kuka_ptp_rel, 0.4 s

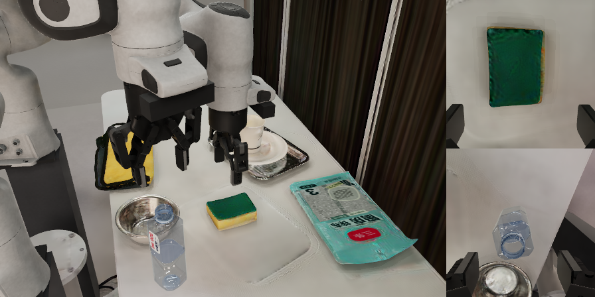R joints -10 -44 -8 -159 -6 115 11, 296 -349 279, 0 0 -100, -94 -35 0, 60. L joints -62 24 19 -110 -13 133 -87, 447 -186 134, -1 -3 -100, 11 -99 3, 85. Camera 246 -867 645, 23 81 -54, 96 -27 0

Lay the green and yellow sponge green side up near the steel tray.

L: PTP_REL {A1 -0.26, A2 -0.09, A3 0.30, A4 -0.17, A5 -0.42, A6 0.22, A7 0.15}
L: GRIP(84.5)
